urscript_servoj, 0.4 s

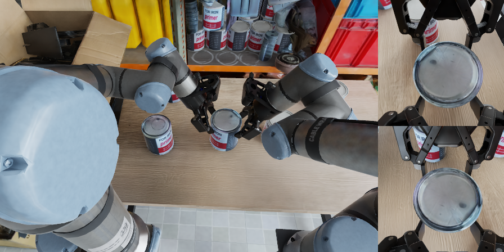R joints -58 -82 -141 -26 112 -46, 364 -110 124, 8 49 -87, 99 -15 1, 76. L joints -99 -92 -126 -52 60 90, 377 -29 122, -8 -49 -87, -99 15 0, 76. Camera -109 4 754, 60 6 -80, 6 -100 -3
servoj([-1.0068, -1.4354, -2.4621, -0.4550, 1.9526, -0.7974]) # right
rq_move(33) # right
servoj([-1.7247, -1.6051, -2.1963, -0.9121, 1.0524, 1.5624]) # left
rq_move(35) # left

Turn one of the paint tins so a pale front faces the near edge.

servoj([-1.1407, -1.5412, -2.2810, -0.8080, 2.1008, -1.4150]) # right
rq_move(35) # right
servoj([-1.8400, -1.5260, -2.3660, -0.5145, 1.1230, 0.9417]) # left
